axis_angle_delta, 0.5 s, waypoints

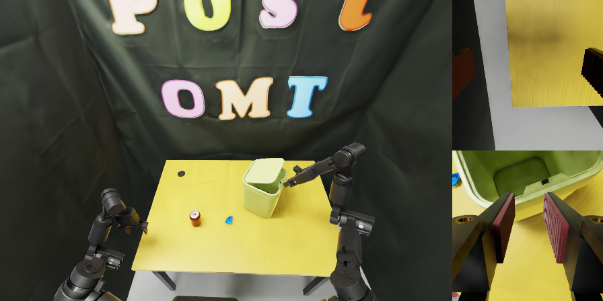R 541 -334 356, 35 30 -89, 65 -76 -1, 26. L 369 459 127, -2 -2 -100, -1 -100 2, 86. Camera -84 -62 1216, 70 4 -71, 3 -100 -3

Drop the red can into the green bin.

right position: -0.5 -0.4 0.7; rotation: -0.13 -0.99 0.05 0.3; gripper: 8.5
left position: 0.1 -0.2 0.0; rotation: -0.21 0.50 -0.84 0.1
